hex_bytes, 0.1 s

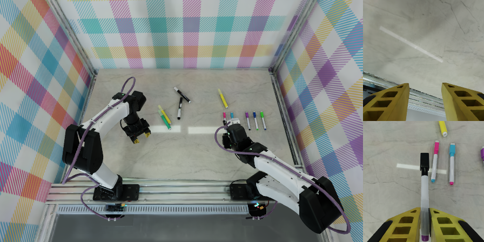R 213 863 417, -8 71 70, 99 -2 13, 8. L -196 841 394, 13 98 -17, 83 -1 56, 37. Camera 952, -1 87 50, 100 1 0

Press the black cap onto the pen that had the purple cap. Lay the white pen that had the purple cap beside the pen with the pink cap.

82B84F8307F97F980DFFF7FC7F980180080080096C
